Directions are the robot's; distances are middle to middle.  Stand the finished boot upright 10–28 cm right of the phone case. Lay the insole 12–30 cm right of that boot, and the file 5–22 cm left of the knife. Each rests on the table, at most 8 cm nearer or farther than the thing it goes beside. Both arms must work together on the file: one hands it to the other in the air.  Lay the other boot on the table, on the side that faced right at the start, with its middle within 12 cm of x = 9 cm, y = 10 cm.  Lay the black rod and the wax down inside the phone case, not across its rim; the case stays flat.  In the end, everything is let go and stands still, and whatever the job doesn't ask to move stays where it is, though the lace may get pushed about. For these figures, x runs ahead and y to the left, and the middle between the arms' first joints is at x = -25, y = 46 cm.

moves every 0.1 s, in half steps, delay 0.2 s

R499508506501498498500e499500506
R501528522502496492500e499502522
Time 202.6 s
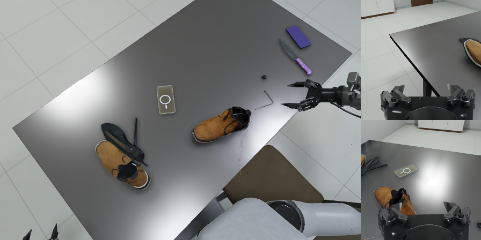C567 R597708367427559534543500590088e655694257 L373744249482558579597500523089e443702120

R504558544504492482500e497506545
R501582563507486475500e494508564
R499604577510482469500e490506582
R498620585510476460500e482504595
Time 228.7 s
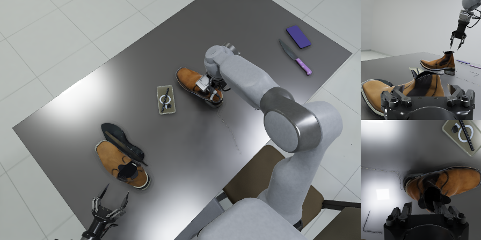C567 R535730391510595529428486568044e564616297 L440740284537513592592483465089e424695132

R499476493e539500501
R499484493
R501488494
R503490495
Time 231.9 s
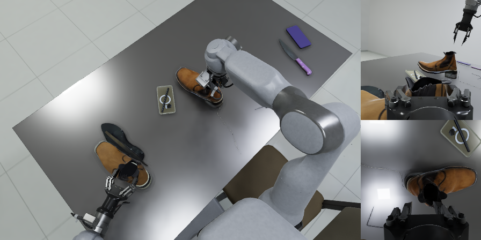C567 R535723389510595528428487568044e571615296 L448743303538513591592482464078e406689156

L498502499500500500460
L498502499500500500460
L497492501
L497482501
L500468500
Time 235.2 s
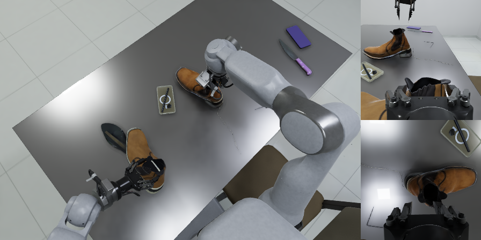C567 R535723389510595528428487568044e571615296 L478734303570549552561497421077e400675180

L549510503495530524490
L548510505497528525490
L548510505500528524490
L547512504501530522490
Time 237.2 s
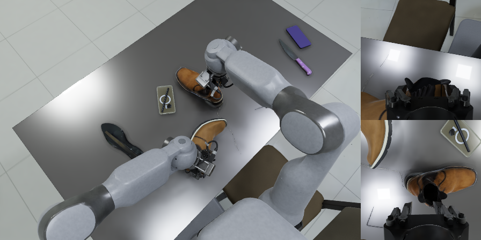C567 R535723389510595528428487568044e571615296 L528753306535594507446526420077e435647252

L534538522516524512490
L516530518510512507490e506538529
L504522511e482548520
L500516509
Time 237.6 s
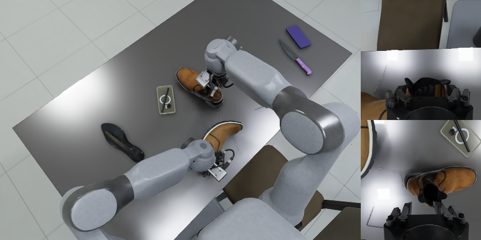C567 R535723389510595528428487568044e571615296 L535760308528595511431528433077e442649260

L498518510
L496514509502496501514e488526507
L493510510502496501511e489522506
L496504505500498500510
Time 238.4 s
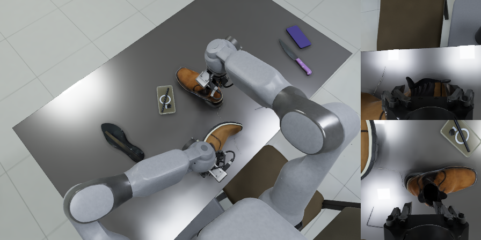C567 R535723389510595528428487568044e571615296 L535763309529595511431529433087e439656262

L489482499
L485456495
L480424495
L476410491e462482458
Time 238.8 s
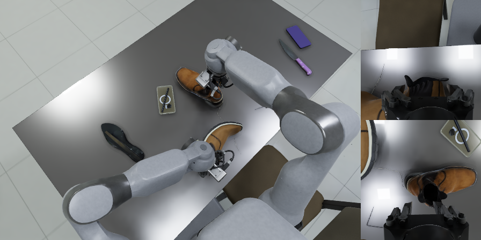C567 R535723389510595528428487568044e571615296 L533759309529595511432528432087e437655260

L469406496503500499493e459486456
L467408500502500496493
L456412508501500498476
L448416517503498499480
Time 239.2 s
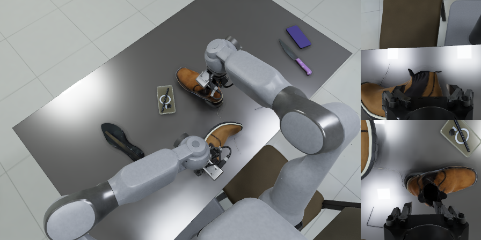C567 R535723389510595528428487568044e571615296 L527742307529595510432528433082e431651252

L469450514503498499486
L492482507
hold
hold
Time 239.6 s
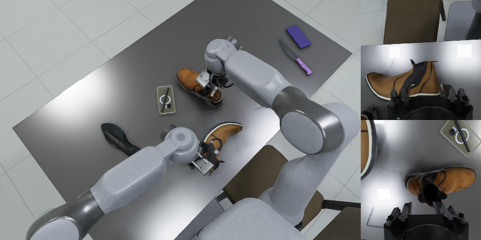C567 R535723389510595528428487568044e571615296 L520731309529595512433529432062e427647246

hold
L481512511502498505500e501498498
L429546537507490519500e502496496
L359584564511482534500e499494493
L298606573513478544500e498494490
L256608567514476551500e495492487
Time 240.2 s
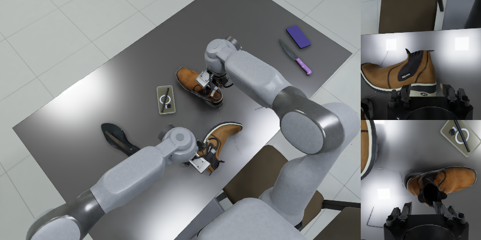C567 R535723389510595528428487568044e571615296 L506740316516597518433524430062e427647245

L241592548514478555500e497492488
L259570524508484553500e498492490
L305544506505490542500e498494490
L377524499503494526500e497494492
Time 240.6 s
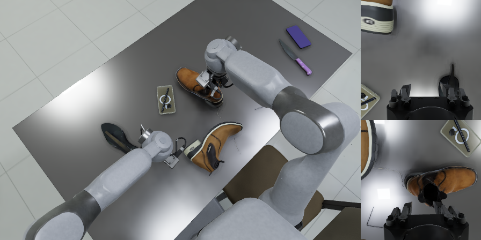C567 R535723389510595528428487568044e571615296 L456758328476593527437506423062e427645243

L448508498502498510500e498496495
L487502500
hold
hold
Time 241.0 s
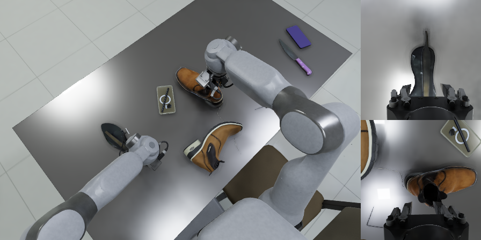C567 R535723389510595528428487568044e571615296 L440761328465589528438500421062e426645243

hold
L492512503500500500489
L484522506500500500489
L476538509498498499476
L473546511498498499481e477544511
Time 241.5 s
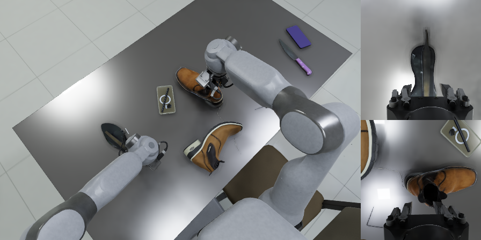C567 R535723389510595528428487568044e571615296 L439763328465589529438500422053e426647243

L481552509500498500484e476550513
L492556503501498498493
L499538502
L498522499
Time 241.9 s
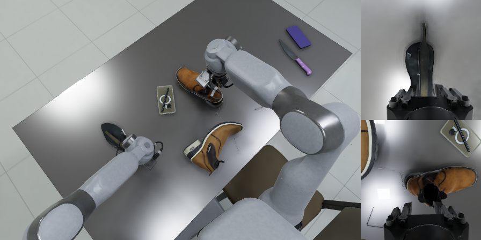C567 R535723389510595528428487568044e571615296 L435773330465589529438501421032e423653246

L499508502500500500468
L500506500500500500468e491514500
L501504498498500499480e492512498
L501502498498498499483
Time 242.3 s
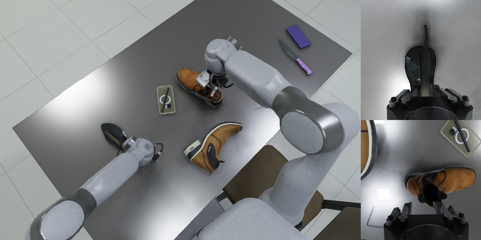C567 R535723389510595528428487568044e571615296 L435775330464589529438501421017e422656247

L501502498500500500483
L503504499500500500483
L501458498
L501414498
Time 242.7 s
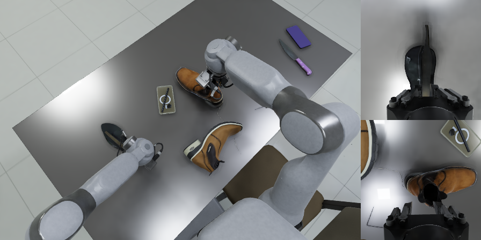C567 R535723389510595528428487568044e571615296 L435775330465589528438501421017e422655246

L498428508
L500470509
hold
hold
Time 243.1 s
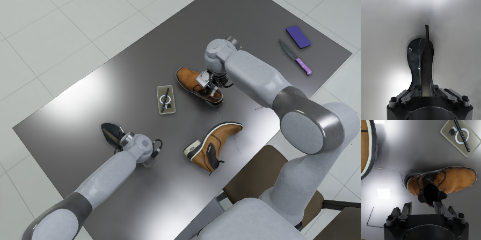C567 R535723389510595528428487568044e571615297 L435765330465589528439501421017e422651242

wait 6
R491498496496500503500 L506492505500510500490
R483496490493502506500 L512486508500518500490
R473490487490502511500 L518478513501528498490
R465488486487502514500 L524474516501534498490
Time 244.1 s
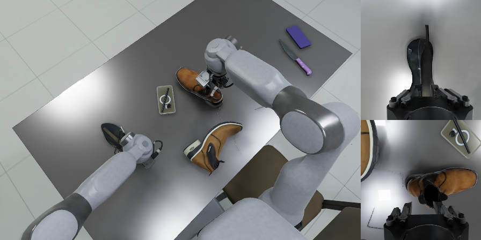C567 R534723388509596526429488569044e572616297 L436763331466589530433500425017e421650241

R465488486487504514500 L524470516502536501490
R464488487488504512500 L525470516500536500490
R465488486487502514500 L524470514501536498490e488496474
R463488485487502514500 L523470517503536499490e486498473
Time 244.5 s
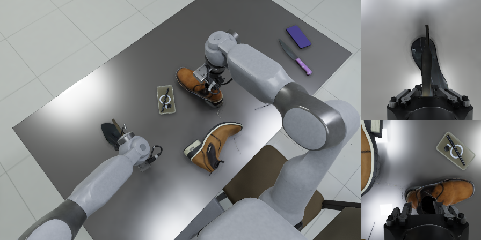C567 R527721384500599516431489572044e574618300 L441758334476590537416500446017e420648236

R465490486485504513500 L524472514500536500490
R463490485485502513500 L526472515500536500490
R465488486488504512500 L523468517501534498490
R463488485488504512500 L520468518501534498490
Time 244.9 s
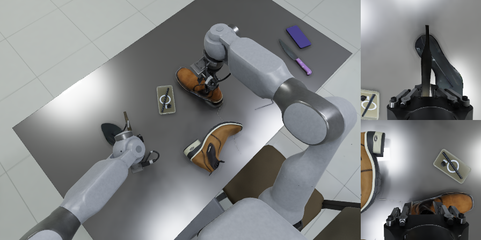C567 R520719380491599504434491574044e575620303 L446752337487589543404500472018e418647232

R463488485487502514500 L522468519503534499490
R465490486487504514500 L523470517501536498490
R465488486487504514500 L523470517501536498490e509486495
R466488484485502513500 L520472518501534498490e515478501
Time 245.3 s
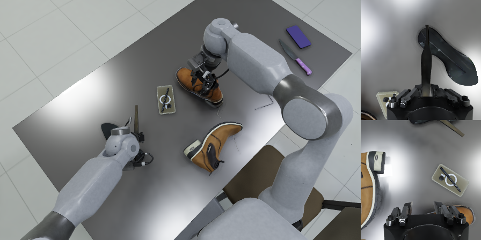C567 R512717376482598495437492577044e575622306 L452746340500590545400500499018e417646229

R466490484485504513495e490508511 L516472517499534502490
R465490486488504512495e489506508 L516472517500534500490
R468490487489504510500 L525470518501534498490e517484510
R466488484485504513500 L523472517501534498490e529472514
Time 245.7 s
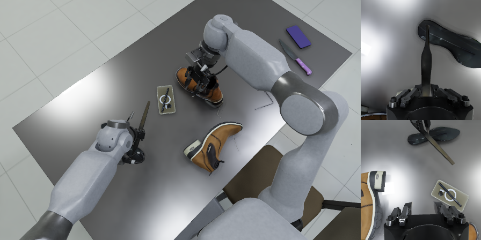C567 R505715372472595485439495579040e575625310 L456740343512590543404500527018e419644229

R466490484485502513500 L516470518501536503490
R465492486488502512500 L514472518500534500490
R464494483489504510500 L520472518501534498490e538474527
R465496481489504510500 L524472520501534498490e552464531
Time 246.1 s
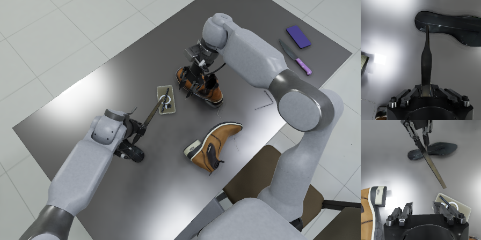C567 R497713368464590476441497581039e575627312 L461734345523590538414500552018e423641232

R465500481491502509500 L512472517500534504490
R466502482492502507500 L513472519501534503490
R468508483496500505500 L516474518500532500490
R474512485 L512480517500526500490
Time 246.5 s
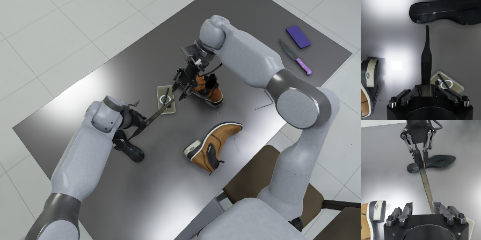C567 R490712364457586471443499582039e575629314 L467728348533589531432500573018e430638238

R478510485 L508484515500520500490
R486506491 L505492509500510500490
R489506495 L500500504
R487506494
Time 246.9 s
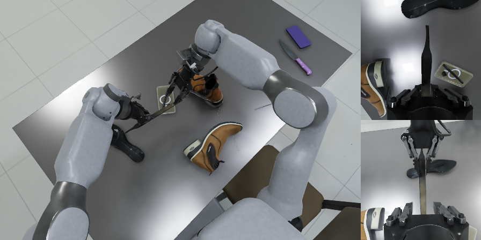C567 R487714362457585470443499582039e573629314 L469724351537589526443500582018e433638243

R486506491
R488506492
R487506494
R487504494 Le488512501
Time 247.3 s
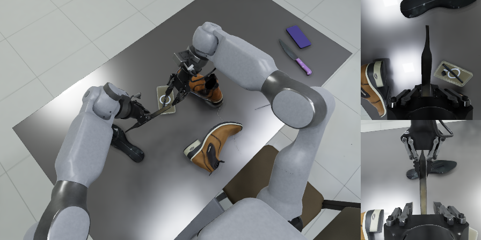C567 R485715361457585470443499582039e573629315 L469724351537589525443500582018e433639243

R490504493 Le488512501
R493502497 L504498500
R496500498
hold
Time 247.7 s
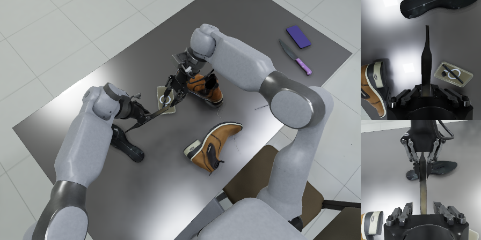C567 R484716360457585470443499582039e572629315 L469725351537589525443500582018e432639243

hold
hold
hold
hold
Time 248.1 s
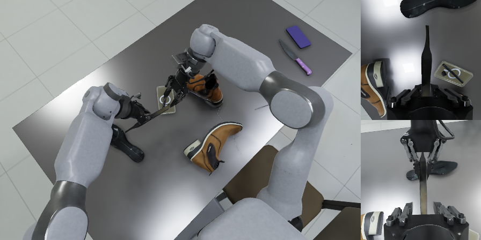C567 R483716360457585470443500582039e572629315 L469724351537589525443500582018e432640243

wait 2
R495510497
R489518495
R488528488
R488530488
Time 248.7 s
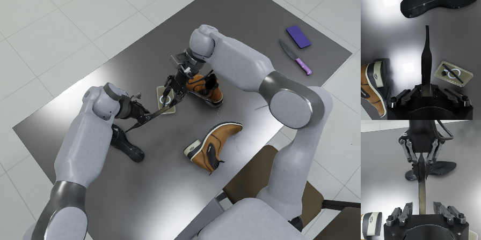C567 R482718360457585471443499582039e571629315 L469725351537589525443500582018e432640243

R491526487
R492520489
R493516492
R494514493
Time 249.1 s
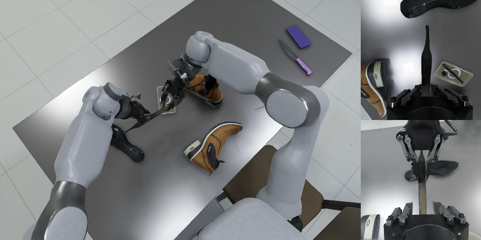C567 R480722358457585471443499582039e570630316 L469725351537589525443500582018e432640243

R495512491
R494512493
R496512494
R496512494
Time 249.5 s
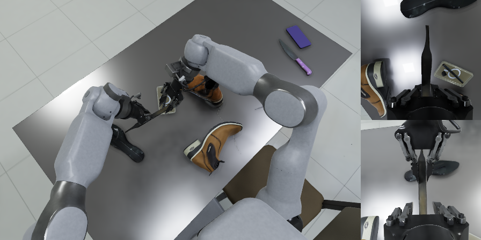C567 R478725357457585471443499582039e569630316 L469725351537589525443500582018e432640243

R498508495
R500504496497500501461
R499502497497500501461
R501502498498500499474
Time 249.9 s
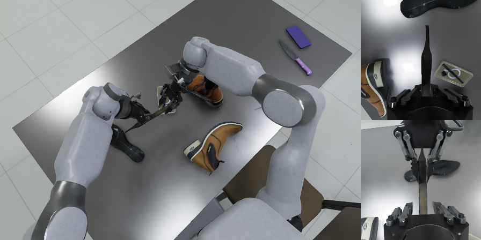C567 R478726357457585470443499582027e568630316 L469725351537589525443500582018e432640243

R503500499500500500486
R503500499500500500486
R503500499500500500486
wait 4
L497500501500500500520
L497500501500500500520
L497500501500500500517
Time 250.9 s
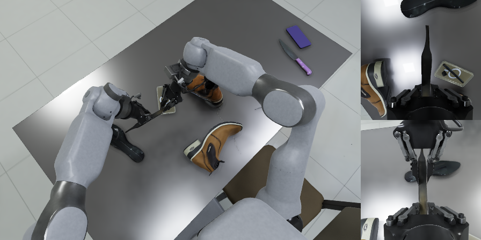C567 R478726356456585470443500582015e568630316 L470725350537589525443500582019e432640243

L501502498498500499506
hold
hold
hold
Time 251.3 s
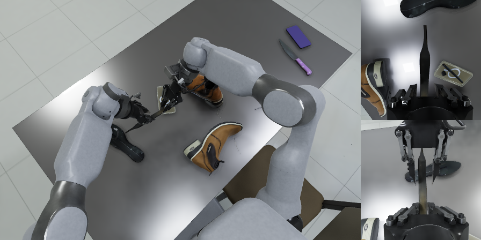C567 R478726356457585470443500582015e568630316 L469724351537589525443500582036e432639243

L500478500
L498454499
L480428491
L465418481
L451418477
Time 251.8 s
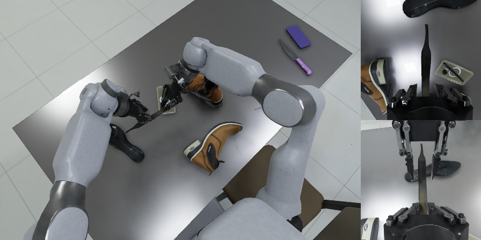C567 R478726356456585470443500582015e568630316 L469717349538590524444502583036e433637241

L448422473
L467452485
L487482499
hold
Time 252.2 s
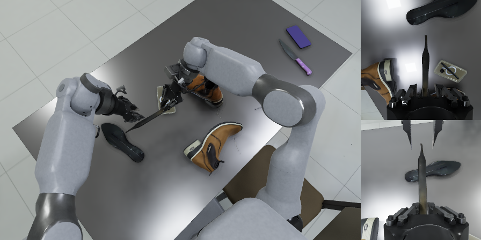C567 R478726356456585470443500582015e568630316 L460703344537589525443501582036e433633236

hold
R502498519499508502490e505502503
R513492577500532509490e522506506
R541488656501564516490e545510508
R596488724502592519490e566516509
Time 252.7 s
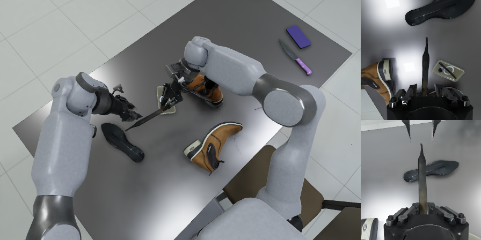C567 R478725363451583474451498587015e572631317 L460703344537589525443501582036e433633235

R667496769502612519490e581522507
R622502664502568510490e549514503
R675516660499574506490e554518503
R776530703496610509490e574528502
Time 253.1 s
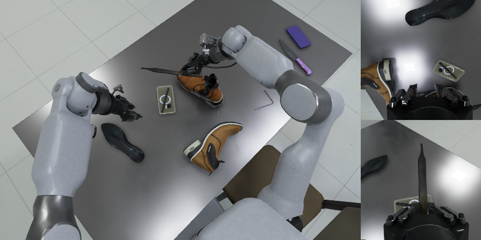C567 R504725407437577513514495599015e584635319 L460703344537589525443501582036e433633235

R732538640497578501490e558526503
R744554588492572498490e551526500
R820566580489598499490e563532497
R757568546490568493490e552530498
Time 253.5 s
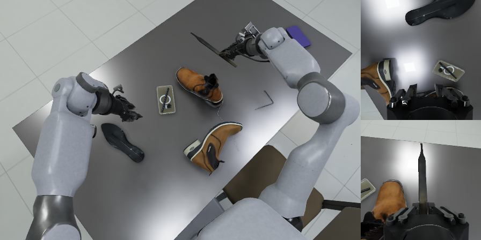C567 R548730437452575546569500572015e596641319 L460703344537589525443501582036e433633235

R713566499486554496490e541526497
R741562485486566496490e545528494
R762586455482566491490e549534494
R640552460488536497490e526520497
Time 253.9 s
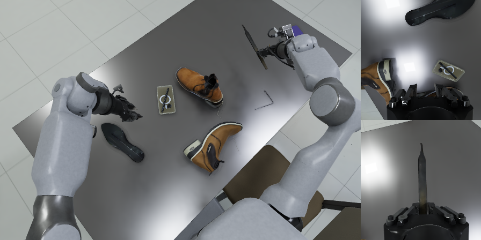C567 R609747442486582556597501524015e605645318 L460703344537589525443501582036e433633235

R544506492498512499490e507504499
R506498501
hold
hold
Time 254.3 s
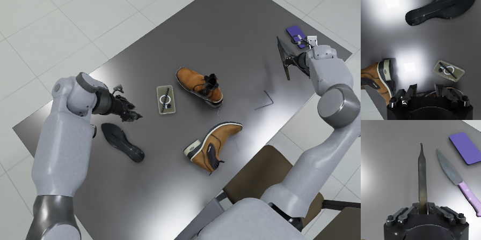C567 R627753437496585553600500508015e610649318 L460703344537589525443501582036e432633235

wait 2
R497512501 L489500490502500501500
R497526501 L478500481504500502500
R498546499 L463498470505500503500
R501558498e487524523 L460498463505500503500
R499560497e484526524 L456498462505500503500
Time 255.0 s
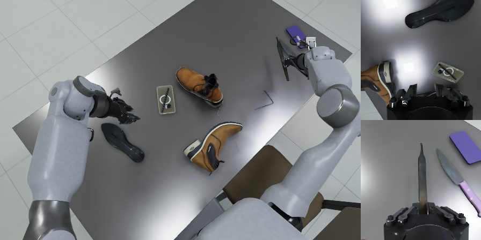C567 R627758437496585553600500508015e610651319 L456703341536589526444498583036e430632230

R502558496 L456500462505500503500
R499556502 L456500462505498504500e490488451
R502558501 L456500462505498504500e494488453
R502540501 L456498462505500503500
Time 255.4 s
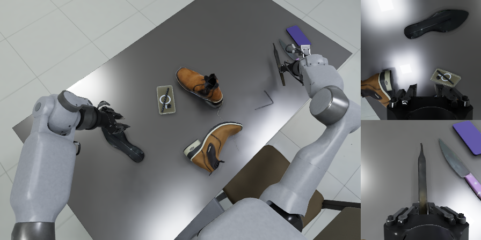C567 R627770437495585553600500508015e609656323 L447704333534589530444494583036e426631220

R500522500 L454500461505500503500
R498506504501500498516 L456500462505498503500
R499502502500500500516 L458498463505498503500
R497488501500498500513 L456498462505500503500
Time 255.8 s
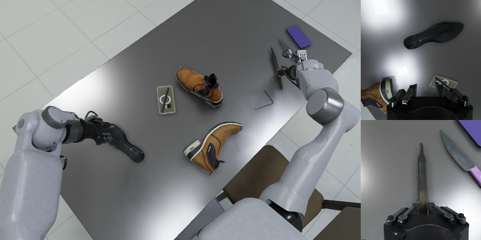C567 R627776437496585553600500508017e609660324 L438703325532589533444490582036e423631210

R498474499 L456498462505500503500
R490452493500500500505 L463500465e499498460
R481438489500500500505 L470500470504498502500e503496466
R476436489 L471500473
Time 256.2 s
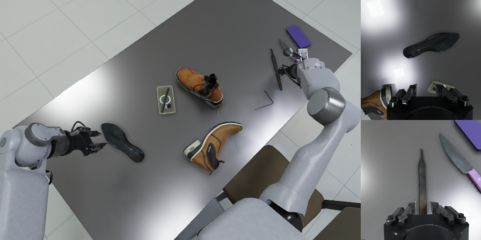C567 R626770436496585553600500508031e609656323 L430703318530588536445486582036e421632201

R471442482498500499510 L472498476504500502500
R465446475498500499509 L473498474504500502500
R461444475500498500506 L471498473504500502500
R477470483 L484500483
